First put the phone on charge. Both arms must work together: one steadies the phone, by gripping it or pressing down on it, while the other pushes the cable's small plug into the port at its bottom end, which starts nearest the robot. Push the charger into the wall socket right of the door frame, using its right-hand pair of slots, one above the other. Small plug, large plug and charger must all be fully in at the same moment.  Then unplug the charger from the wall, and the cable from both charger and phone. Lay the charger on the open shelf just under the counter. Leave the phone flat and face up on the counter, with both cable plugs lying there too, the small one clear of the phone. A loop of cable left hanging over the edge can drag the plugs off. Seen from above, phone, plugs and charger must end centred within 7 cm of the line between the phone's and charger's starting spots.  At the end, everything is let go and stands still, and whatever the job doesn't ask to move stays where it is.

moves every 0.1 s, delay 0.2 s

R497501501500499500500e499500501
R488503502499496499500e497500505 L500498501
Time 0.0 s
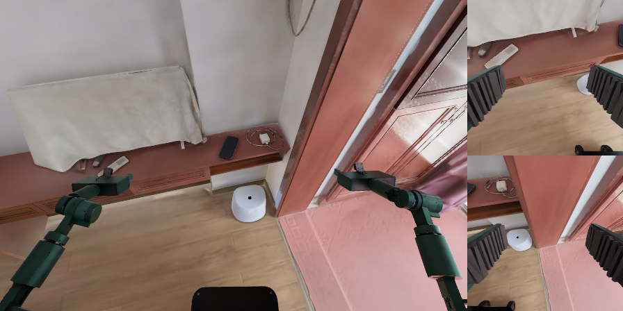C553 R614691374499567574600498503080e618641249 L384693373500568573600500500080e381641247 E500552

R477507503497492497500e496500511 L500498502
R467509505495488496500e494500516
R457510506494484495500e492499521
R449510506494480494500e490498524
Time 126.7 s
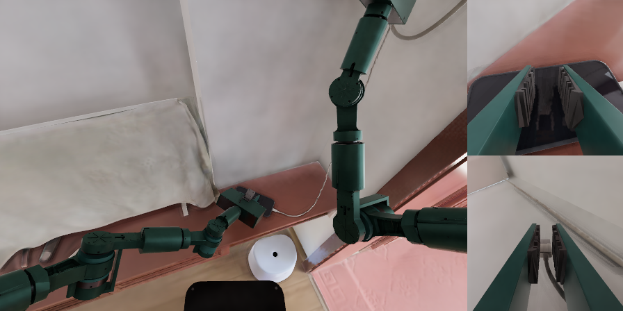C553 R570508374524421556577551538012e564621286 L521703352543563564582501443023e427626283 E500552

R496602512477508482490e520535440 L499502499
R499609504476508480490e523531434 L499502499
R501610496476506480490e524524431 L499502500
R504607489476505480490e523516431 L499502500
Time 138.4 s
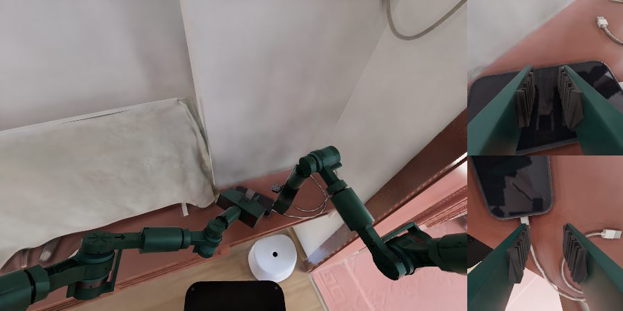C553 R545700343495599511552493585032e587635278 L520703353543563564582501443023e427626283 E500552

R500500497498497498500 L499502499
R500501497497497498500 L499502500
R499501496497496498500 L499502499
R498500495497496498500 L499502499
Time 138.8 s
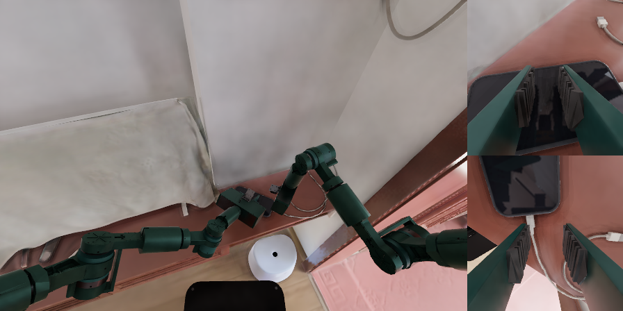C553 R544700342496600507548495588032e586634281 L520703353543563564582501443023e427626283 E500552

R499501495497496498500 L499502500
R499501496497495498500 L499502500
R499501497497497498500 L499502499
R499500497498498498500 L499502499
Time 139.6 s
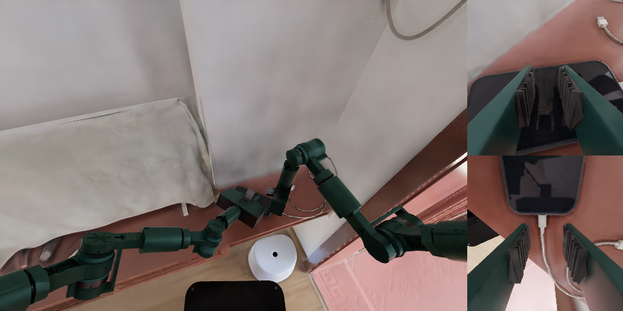C553 R542701340500600500540500592032e583631285 L520703353543563564582501443023e427626283 E500552

L498502500
L498502499
L499502499
L499502500
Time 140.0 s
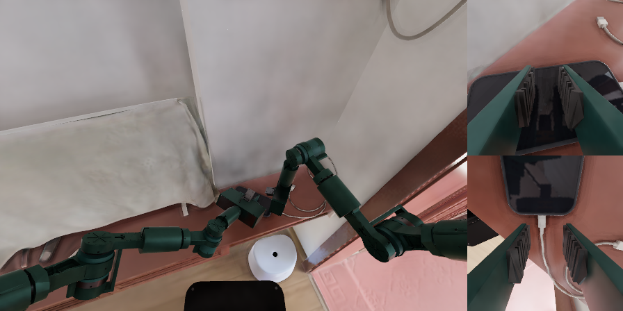C553 R542700340500600500539500592032e583631285 L520703353543563564582501443023e427626283 E500552

L499502500
L499502499
L499502499
L499502500
L499502499
L498502499
R500501500 L499502500
R500502499 L499502500
R500504499500501500500 L499502499
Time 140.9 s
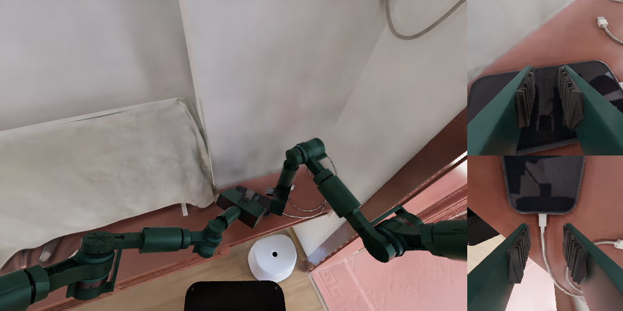C553 R542700340501600500539500592032e583631285 L520703353543563564582502443023e427626283 E500552

R501506498 L499502499
R501506498500502500493 L499502499
R501506499500502500493 L498502499
R501505498 L499502499
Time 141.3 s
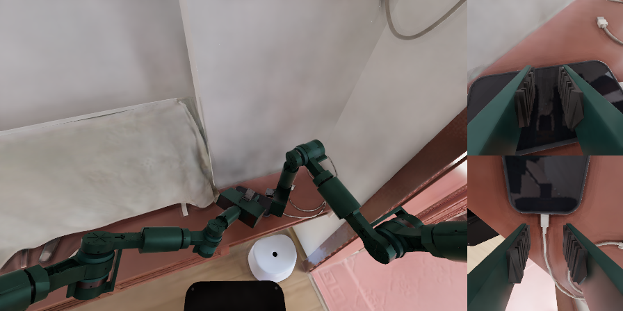C553 R542702339500600500540500592029e583631284 L520703353543563564582502443023e427626283 E500552

R501503499 L499502500
R501504499 L499502499
R500504499 L499502499
R500504499500501500500 L499502500
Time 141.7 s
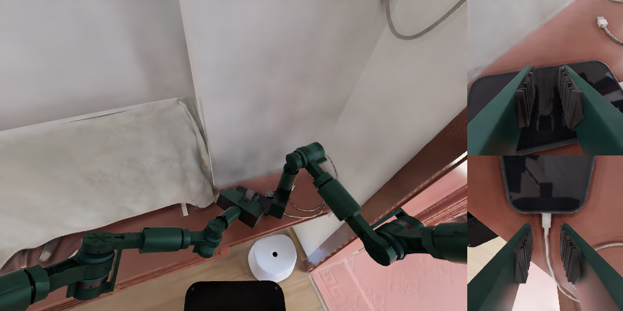C553 R542704338500600500541500591026e583632284 L520703353543563564582502443023e427626283 E500552

R501504500 L499502499
R501504500e505500502 L499502499
R500504500 L499502500
R500504500 L499502499
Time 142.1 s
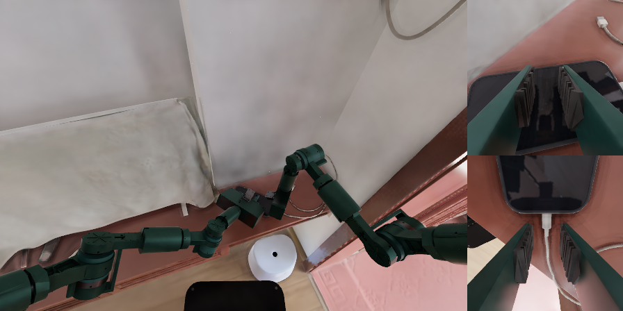C553 R542706338501600500542500591026e584632283 L520703353543563564582502443023e427626283 E500552

R500503500 L499502499
R500503499 L499502499
R500504500 L499502499
R501503500 L499502500
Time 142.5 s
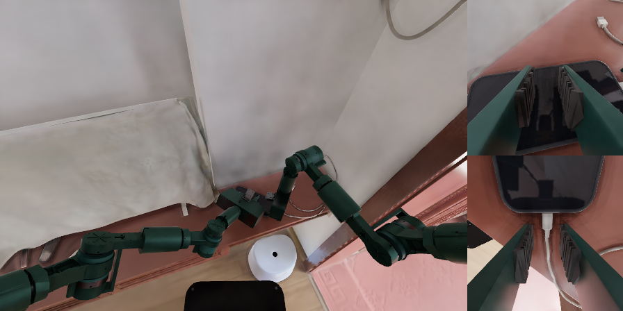C553 R542707338501600500542500591026e584632284 L520703353543563564582502443023e427626283 E500552

R501502500 L499502500
R500502500 L499502499
R500501500500501500474 L499502499
R500501500500501500474 L499502499
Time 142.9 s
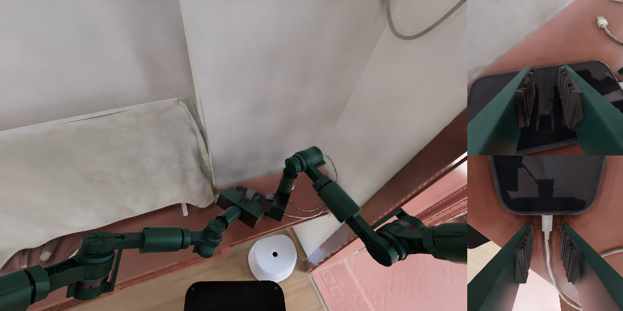C553 R542708338501600500542500591026e584632283 L520703353543563564582502443023e427626283 E500552

R500501500500500500484 L498502499
R500500500500500500491 L498502500
R500500500500500500491 L499502500
R500501500500500500491 L499502499
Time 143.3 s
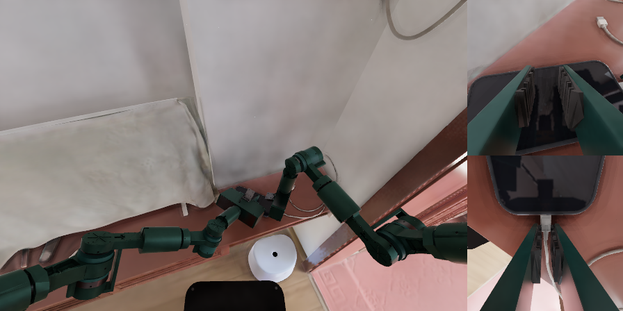C553 R542708338501600500542500591009e584632284 L520703353543563564582501443023e427626283 E500552

L499502499
L499502499
L499502500
L499502500
L499502499
L498502499
L499502500
L499502500
L499502499
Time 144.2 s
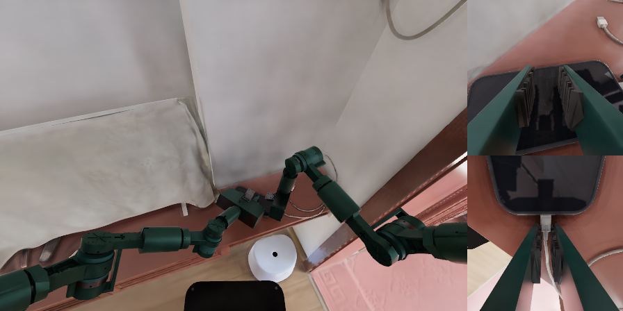C553 R542708338501600500542500591009e584632284 L520703353543563564582502443023e427626283 E500552

L498502499
L499502499
L499502500
L499502499
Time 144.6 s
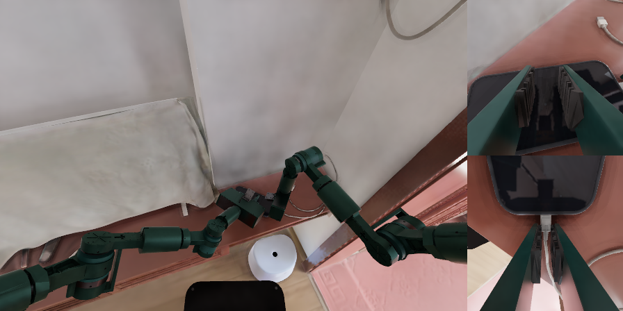C553 R542708338501600500542500591009e585632283 L520703353543563564582501443023e427626283 E500552

R501500500 L499502499
R502500499 L499502500
R504500498 L499502499
R506500497 L499502499
R508500496 L499502500
R509500495 L499502499
